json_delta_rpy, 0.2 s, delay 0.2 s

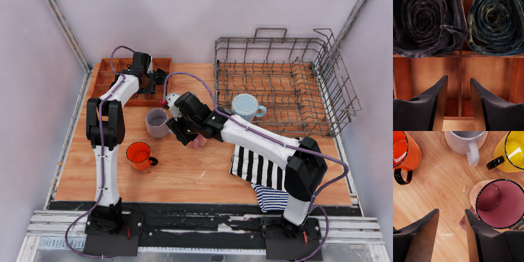R 279 72 166, 40 54 -74, 80 -59 0, 35. L 562 246 46, 59 1 -81, 1 -100 -1, 32. Camera -166 -1 948, 50 3 -86, 2 -100 -2

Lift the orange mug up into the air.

{"right": {"position": {"x": -0.7, "y": 1.5, "z": -2.2}, "rotation": {"roll": -0.3, "pitch": 0.4, "yaw": 0.3}, "grip": 0.40}, "left": {"position": {"x": -7.8, "y": -1.5, "z": 24.5}, "rotation": {"roll": -1.1, "pitch": 0.0, "yaw": 0.2}, "grip": 0.48}}
